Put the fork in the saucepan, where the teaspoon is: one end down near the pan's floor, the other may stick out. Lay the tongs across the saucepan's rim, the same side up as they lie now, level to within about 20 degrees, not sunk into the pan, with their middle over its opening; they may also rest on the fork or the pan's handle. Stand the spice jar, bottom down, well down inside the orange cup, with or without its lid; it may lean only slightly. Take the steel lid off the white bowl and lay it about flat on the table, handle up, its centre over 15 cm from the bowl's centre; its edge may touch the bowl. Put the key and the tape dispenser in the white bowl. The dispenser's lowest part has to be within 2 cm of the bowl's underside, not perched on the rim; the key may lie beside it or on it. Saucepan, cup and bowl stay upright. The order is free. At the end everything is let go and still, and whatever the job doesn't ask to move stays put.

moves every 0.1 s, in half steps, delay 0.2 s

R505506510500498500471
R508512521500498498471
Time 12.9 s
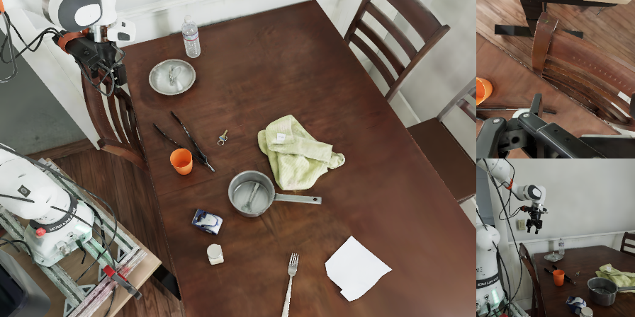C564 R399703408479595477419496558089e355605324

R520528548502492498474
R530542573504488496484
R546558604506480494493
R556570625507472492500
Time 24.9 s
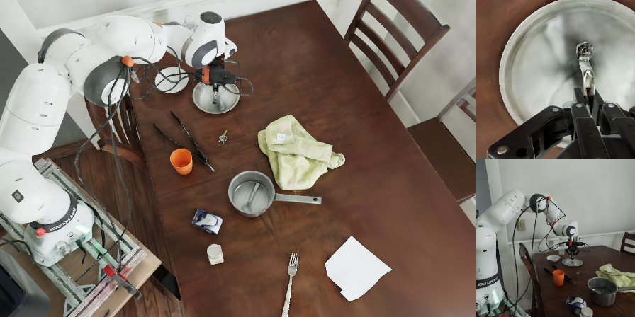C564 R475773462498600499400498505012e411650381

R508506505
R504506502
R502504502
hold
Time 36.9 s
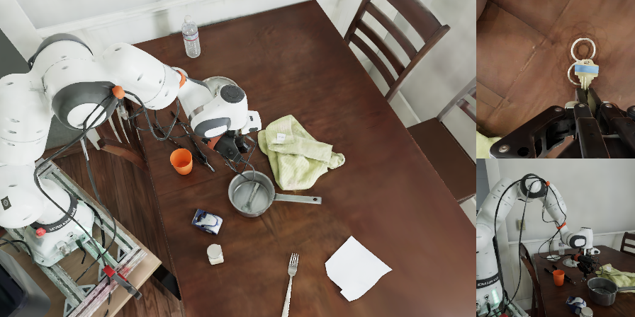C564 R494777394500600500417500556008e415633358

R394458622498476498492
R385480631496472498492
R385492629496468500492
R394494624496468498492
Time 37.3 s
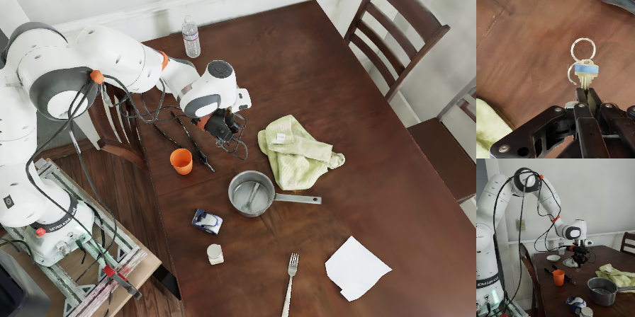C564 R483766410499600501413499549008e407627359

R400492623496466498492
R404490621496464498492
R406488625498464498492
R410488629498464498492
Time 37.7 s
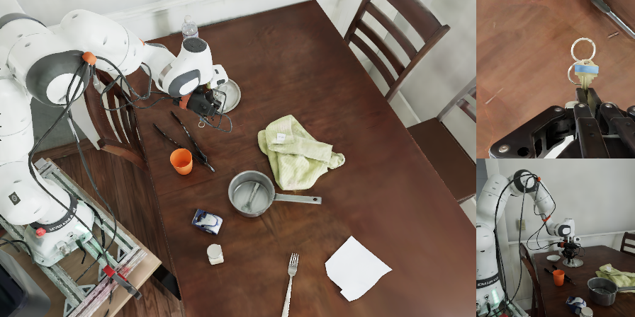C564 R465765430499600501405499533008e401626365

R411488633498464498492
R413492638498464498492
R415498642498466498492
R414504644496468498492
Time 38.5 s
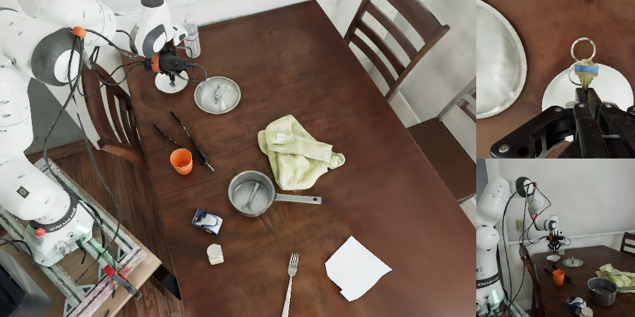C564 R432759468499600501400499497008e392629376

R481554567498492498492
R499558544
R510548527
R514534523
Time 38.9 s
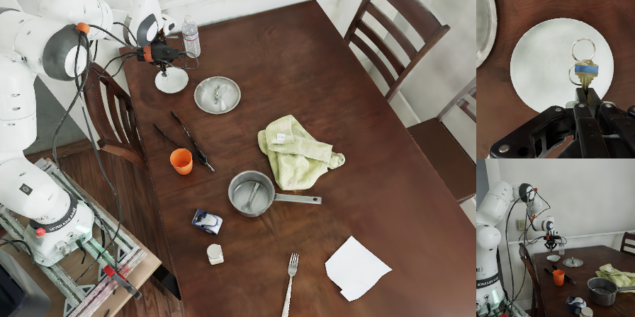C564 R423762479499600501401499490008e391634382

R514522523
R514516521
R513514519
R511516517
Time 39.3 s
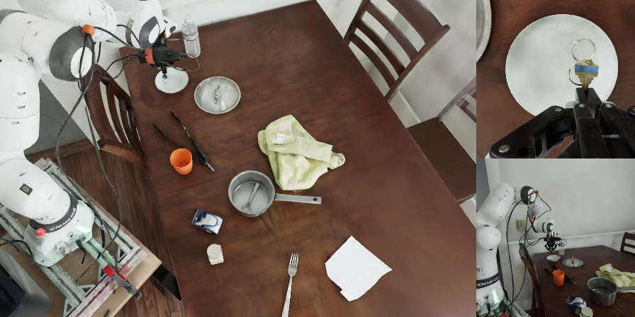C564 R423765480499600500401499489008e392637384

R509516515
R505514512
R503508508
R502502504
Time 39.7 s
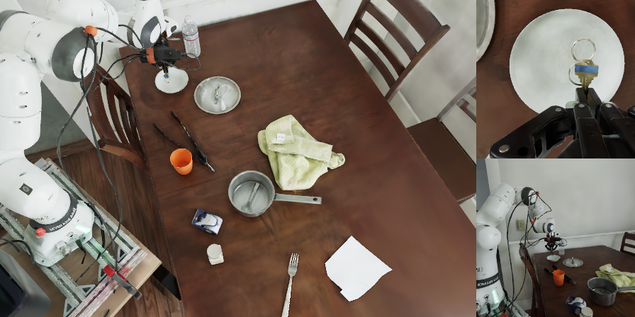C564 R425767481500600500401500489008e392638385

hold
R498496500
R498496498
R498496496
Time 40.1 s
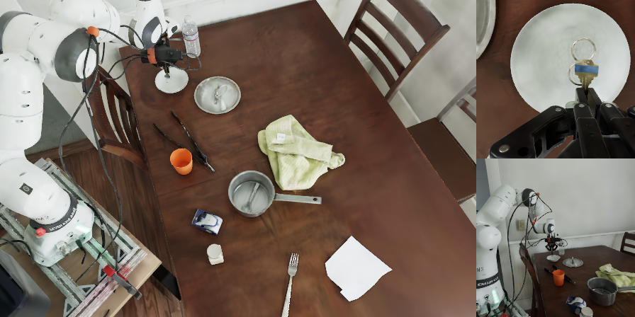C564 R425768483500600500401500489008e392639386

R498496496
R500496496
R498496496
R498496496
R498496496
R498514496
R498530494
R498540494
R498548496
R498542500
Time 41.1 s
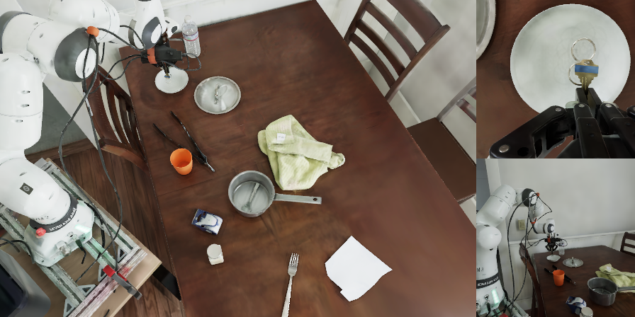C564 R425768482500600500401500489008e392640387

R500538504
R500532506
R500530506
R502530506
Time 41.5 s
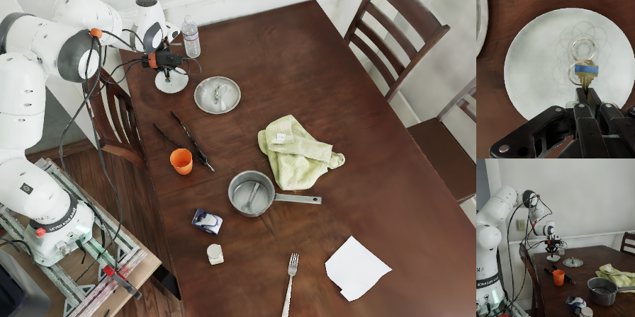C564 R425773481500600499401500489008e393642388

R501532508
R501532508
R501526508
R503520508
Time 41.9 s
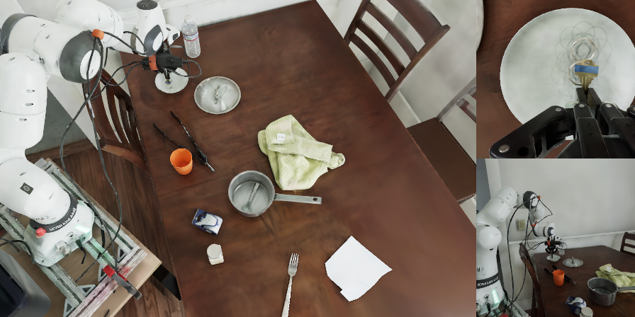C564 R425776481500600499401500489008e393643389

R503516510
R503512510
R503512510
R503512510
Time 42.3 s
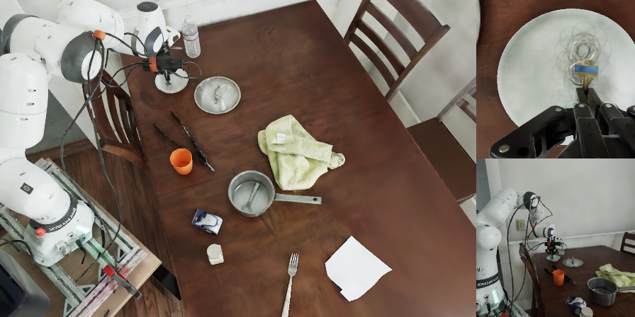C564 R424777481500600499401500489008e393643389

R503512508
R501510508
R502506506
R502502504
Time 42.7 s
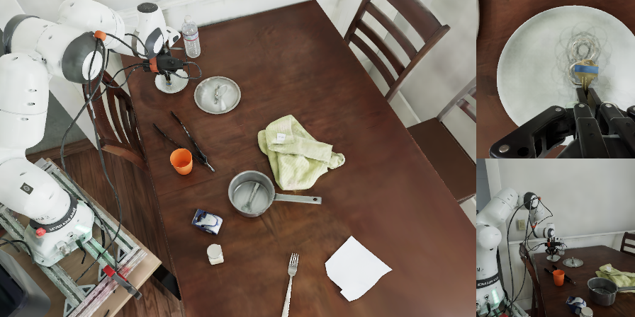C564 R425778481500600500401500489008e394644389

hold
hold
hold
hold
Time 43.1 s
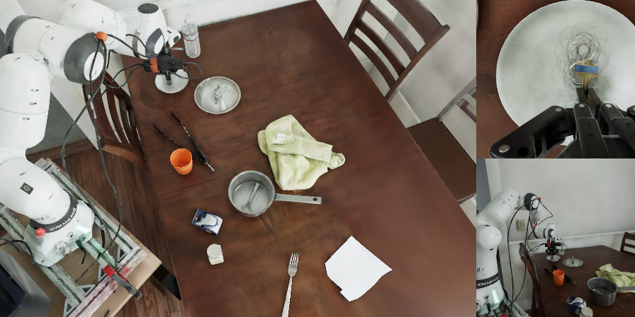C564 R425779482500600500401500489008e394645390

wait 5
R498498498498500500514
R498498498498500500514
R498498498498500500514
R498498498498500500506
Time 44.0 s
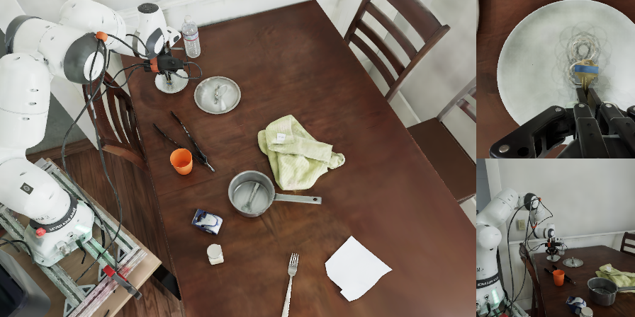C564 R425779482501600500401501489013e394645390

hold
R500498496
hold
hold
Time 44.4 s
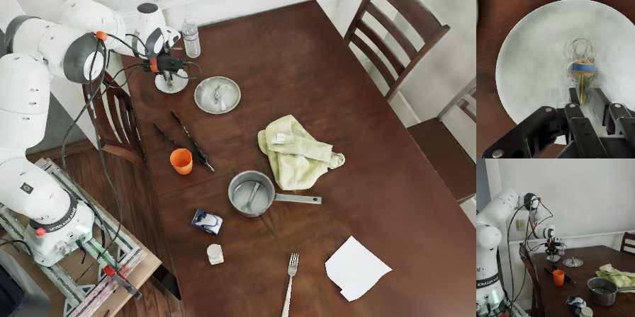C564 R425779482501600500401501489023e394645390

hold
hold
hold
hold
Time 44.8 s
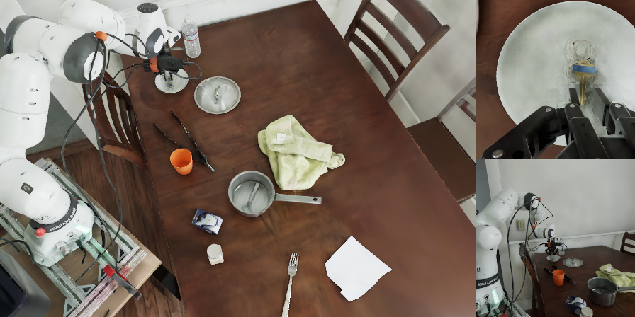C564 R425779482501600500401501489023e394645390

R500470498500500500540
R500442498500500500540
R512420455502510500540
R523406412502520500540
R533426360502532502540
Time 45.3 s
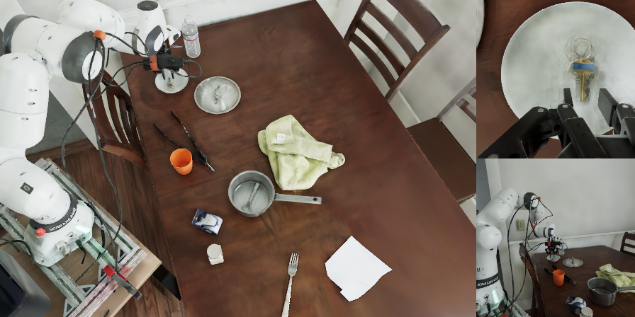C564 R426775482501600499401501490038e393643388

R536448324500542504538
R535468308502552504529
R531478308506558504520
R525482311508562503512
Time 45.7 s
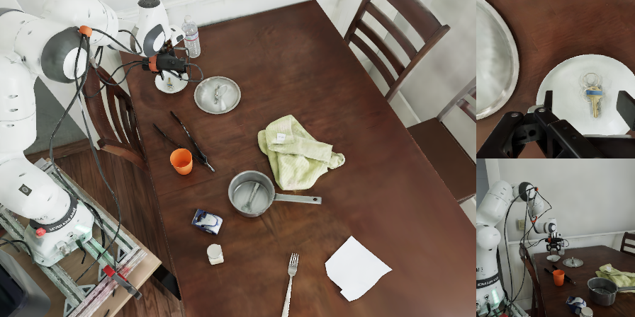C564 R433765466502600497400503505073e392632379

R525480315508566503500
R524476319508570501500
R526474322508574501500
R526474324508576501500
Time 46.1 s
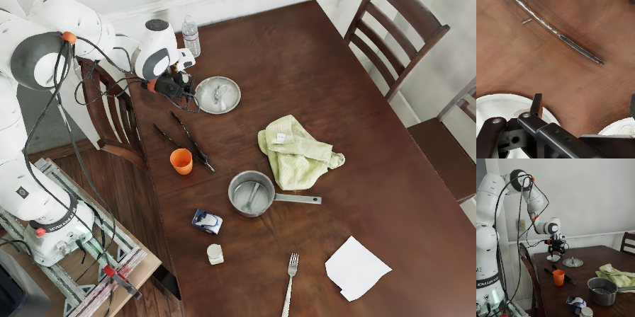C564 R441764439501600497407502536089e390622367

R528476326508578499500
R530476328508580499500
R530478330508580499500
R531478332508580499500
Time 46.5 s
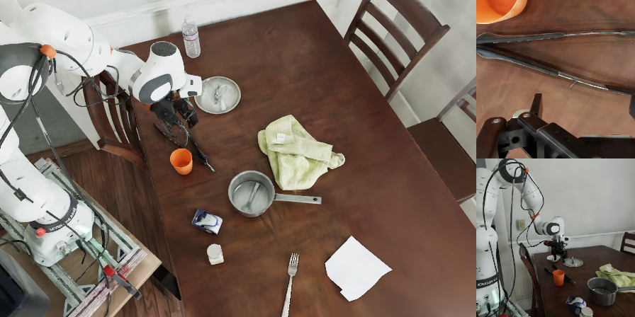C564 R448761413500600496427502569089e387615356

R533478334506580496500
R533478334506578496500
R535478336506576496500
R535480338506572496500
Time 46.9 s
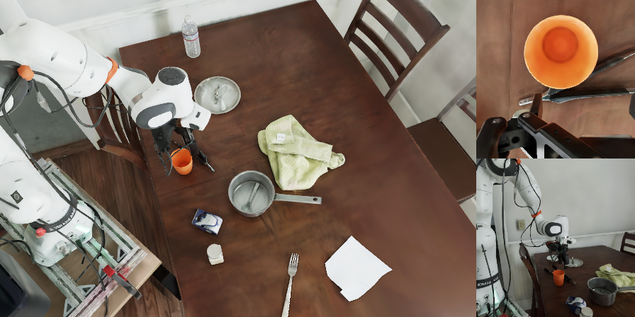C564 R455759386499600496461503592089e385611346

R537480338506570496500
R537480338506566496500
R539482339504562496500
R536484346504554496500
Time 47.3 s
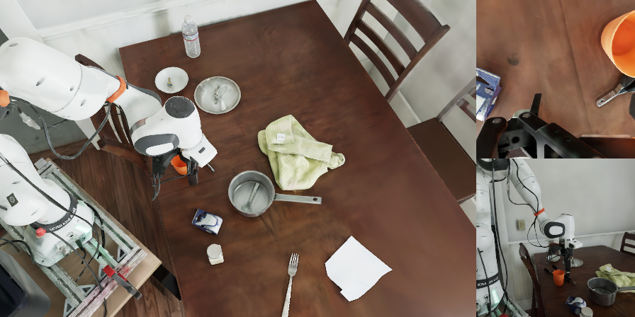C564 R463756360499600498498502600089e384609338

R534486354504548498500
R530500380504538498500
R528512404504530500500
R519528443504520500500
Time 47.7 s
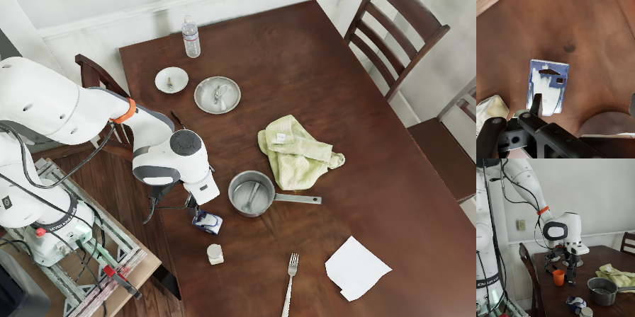C564 R469754336500600498525502597089e384608333

R512542473502510500500
R511538489
R510530495
R512518499
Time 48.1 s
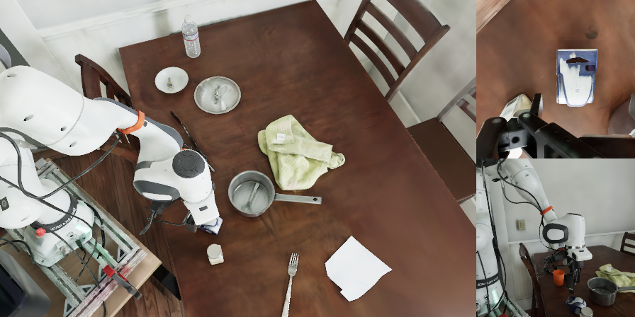C564 R470756326499600499537501593089e387609332

R514512501
R512508501
R512508501
R508508501
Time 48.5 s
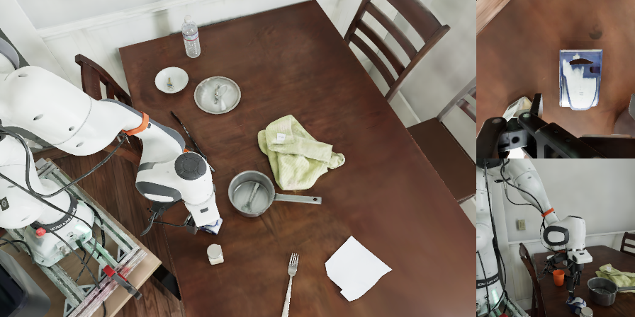C564 R471758326499600499537502593089e389610333

R506506498
R502504496
R502502496
hold
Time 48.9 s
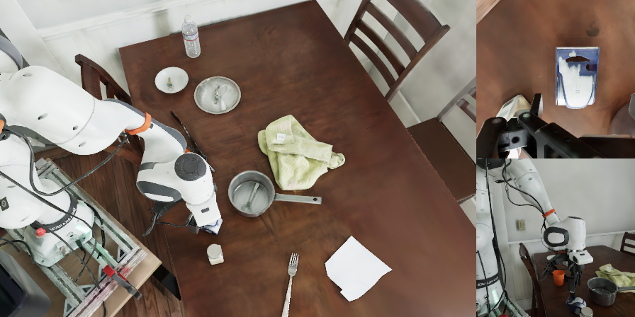C564 R472759327500600500536500593089e390610333

hold
hold
hold
hold
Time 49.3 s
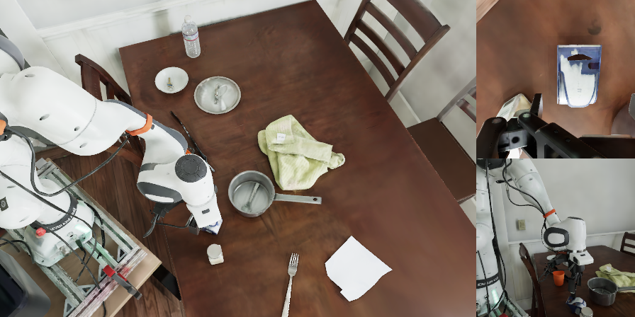C564 R472759326500600500536500593089e391611334

R498520500
R498544500
R498562498
R496568496
R496564494
R500552494
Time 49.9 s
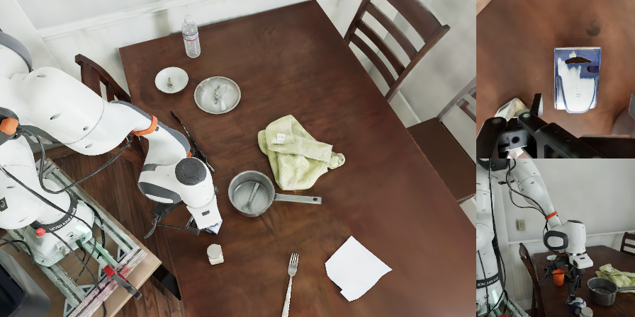C564 R472764327501600501537499593089e394612335

R504538496
R506526496
R506520496
R506518496
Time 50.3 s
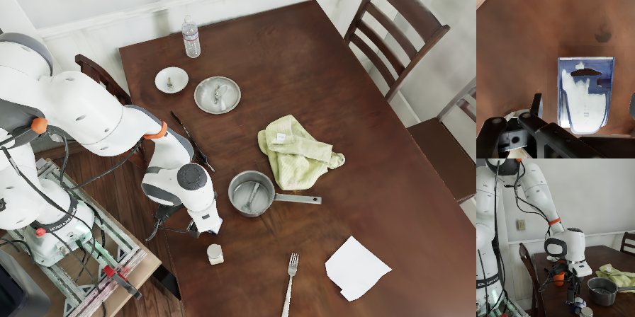C564 R471771326500600500536500593089e401616338

R504520498
R504520498
R504518498
R504514496
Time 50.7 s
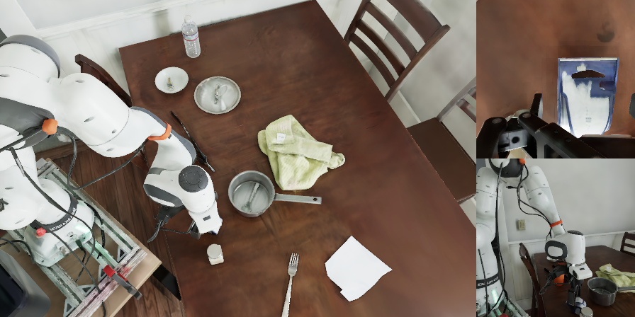C564 R471774326500600500536500593089e404618339

R504508496
R504504496
hold
hold
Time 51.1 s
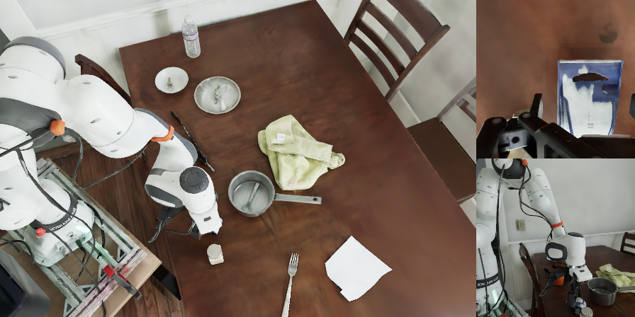C564 R471776326500600500536500593089e405619339

hold
hold
hold
hold
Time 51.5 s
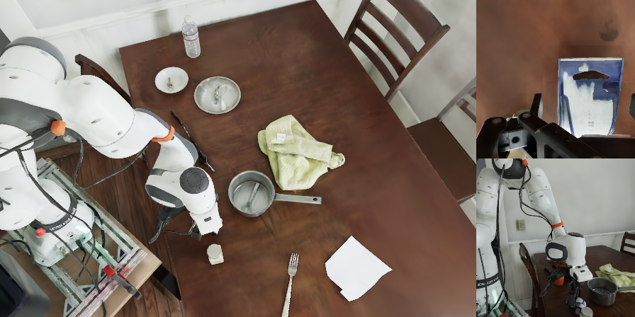C564 R472776326500600500536500593089e406619339

R498500500500500500460
R498500500500500500460
R500500500500500500460
R500500500500500500460
R500500500500500500460
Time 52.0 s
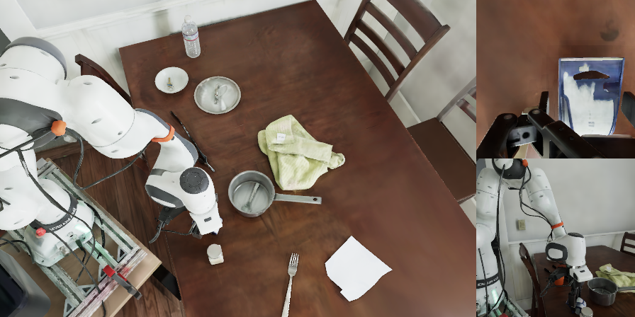C564 R472776326500600500536500593072e406619339

R500500500500500500460
R496494500500500500460
R496494500500500500460
R496494500500500500460
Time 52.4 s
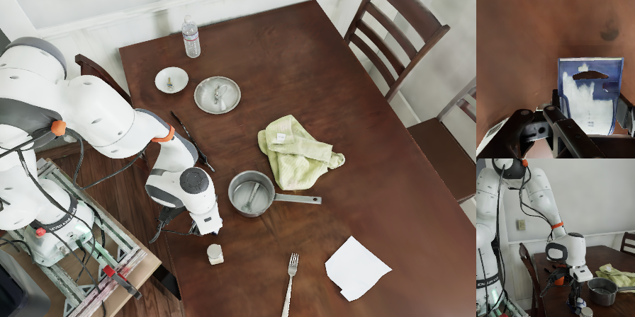C564 R472776326500600500536500593056e406619339

R496494500
R496494500
R496494500
R496494500
R496476500
R496458500
R496414502
R492376505
R479348534502500502490
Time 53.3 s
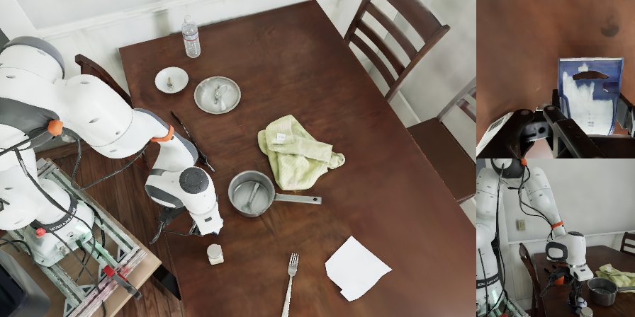C564 R473774325501600499536500593056e403618338

R467334562504498502490
R449372608504496502490
R436416643504494502490
R429462665502492502490
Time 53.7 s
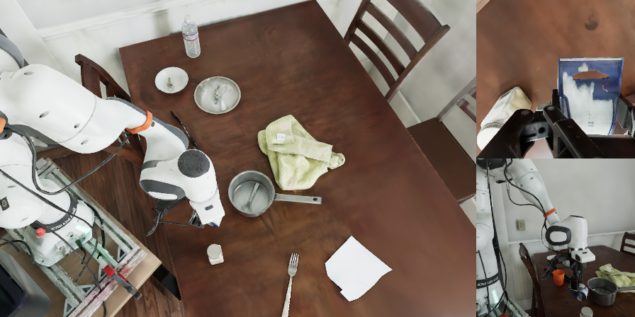C564 R474755329501600499534501594056e389610333

R428490673498490504490
R432504671496488504490
R439504666496488504490
R445502662496488502490
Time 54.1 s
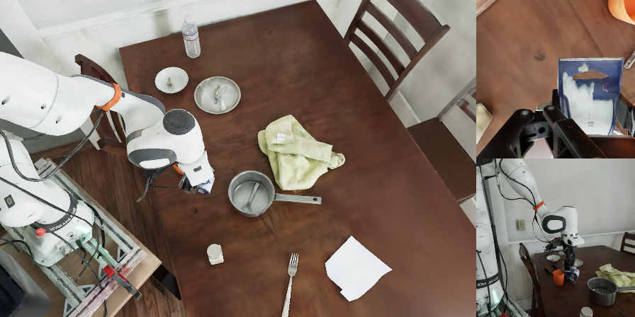C564 R465747354501600502528498596056e377607331

R449502660496488502490
R453504663496488502490
R457506667496488502490
R458510671496486504490
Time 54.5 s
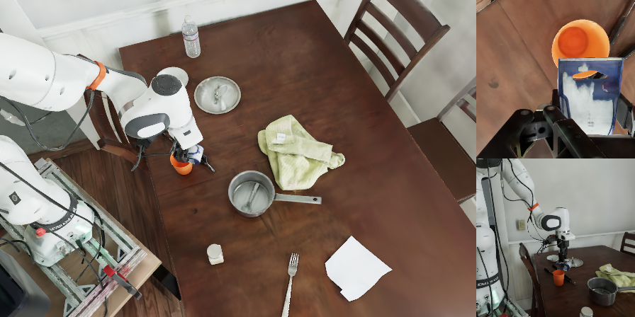C564 R456747379501600501519499598056e375607336

R458512675496486504490
R460514677496488506490
R460516677496488506490
R460518677496488506490
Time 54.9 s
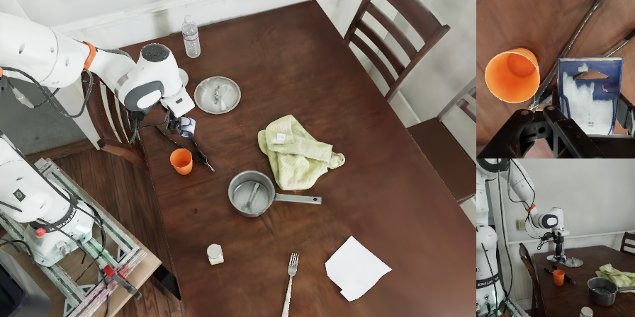C564 R448746405502600502509498600056e377608343

R458518679496488506490
R458518681496490506490
R458518681494490504490
R457520683494490504490
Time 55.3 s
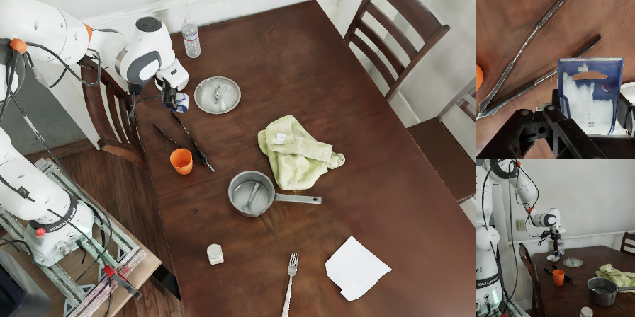C564 R441746430502600502500498600056e380612354

R459520683494490504490
R464530676492492501490
R469538668492494501490
R480562629492496499490
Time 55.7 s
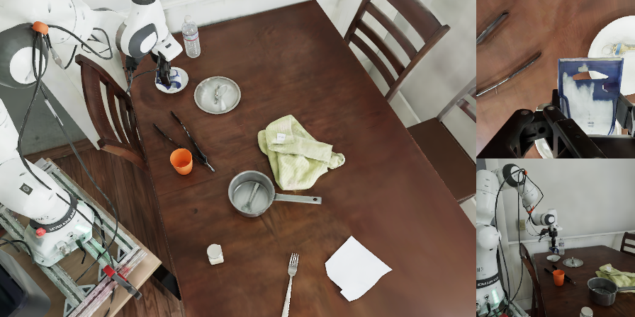C564 R433746456500600503492497600056e383618366

R488584595492496499490
R500586554492500499490
R506576529492502499490
R509550519494502498490
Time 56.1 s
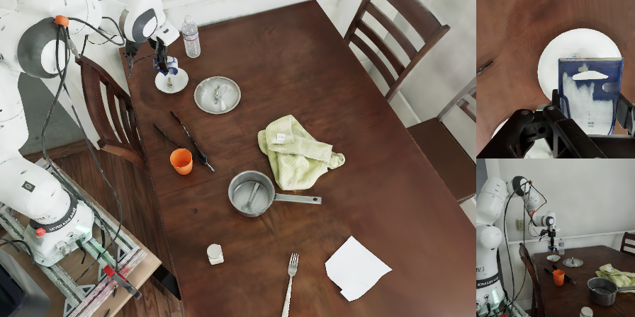C564 R428752474499600502488498599056e386627378

R507528515
R507512515
R505508512
R503508510
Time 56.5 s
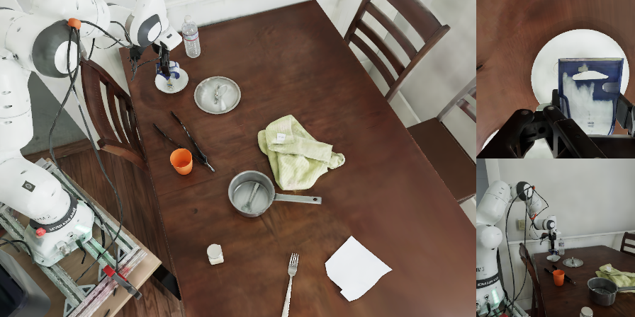C564 R428759476498600500488499599056e388632382

R504510506
R500512506
R498510506
R498506504
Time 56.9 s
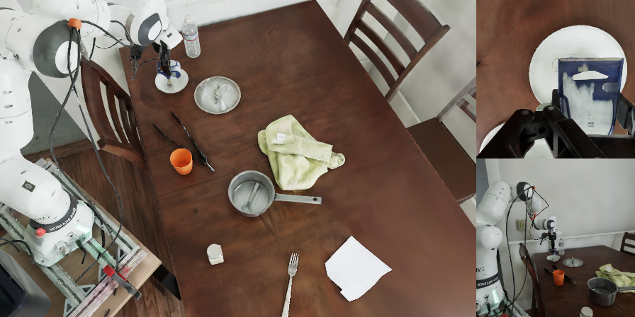C564 R429759477500600500488500599056e388633383

hold
hold
R500496496
R500496496
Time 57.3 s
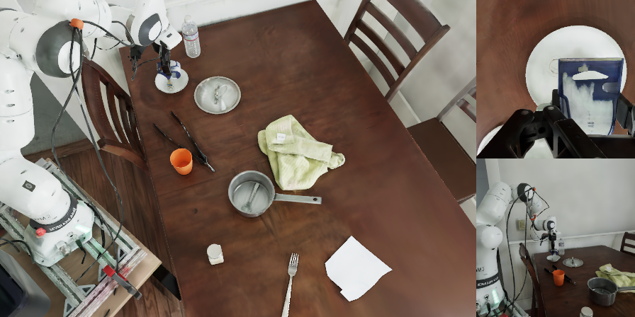C564 R429761478500600500489500599056e388634384

R498498496
R498498496
R500498496
hold
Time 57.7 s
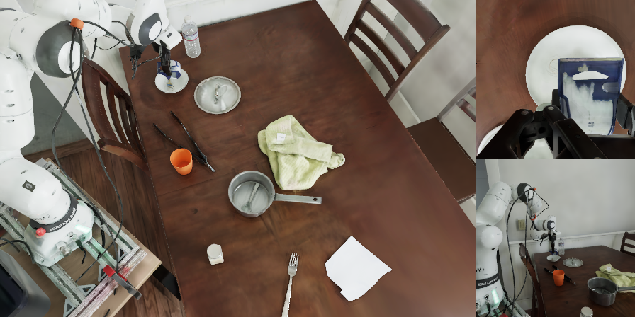C564 R429760478500600499489501599056e388634384

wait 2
R502518498
R504534496
R504546496
R506552498
R508542505
R509536509
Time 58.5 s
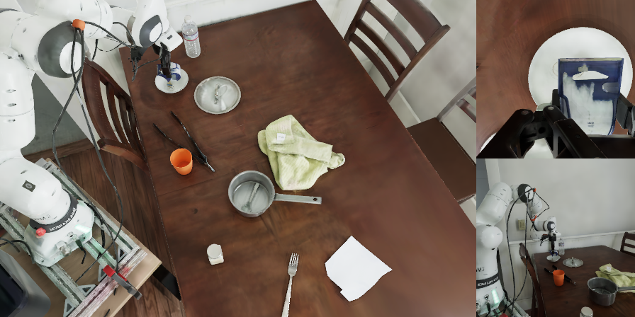C564 R429763476499600498489502599056e388635385

R509530511
R509528511
R509528513
R509528513
